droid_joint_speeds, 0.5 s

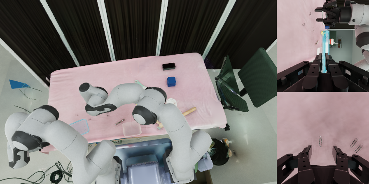R joints 36 47 21 -87 -21 131 52, 438 315 49, 2 1 -100, -55 -83 -2, 44. L joints 44 41 30 -115 -45 66 40, 235 513 113, 30 -94 -16, 5 -15 99, 7. Camera -114 18 1243, 48 -3 -88, -11 -99 -2

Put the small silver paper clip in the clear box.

[-0.02, 0.00, 0.01, 0.00, 0.01, 0.00, -0.02, 0.48, 0.00, 0.00, 0.00, 0.00, 0.00, 0.00, 0.00, 1.00]
